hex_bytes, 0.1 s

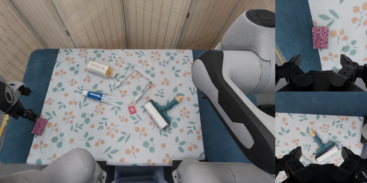R 250 572 265, -1 100 -1, 1 0 -100, 85. L -534 753 175, -5 96 -27, 98 0 -21, 85. Camera 884, -1 92 39, 100 1 0

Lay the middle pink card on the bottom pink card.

8008008008008008000058047FC7FA800800800000
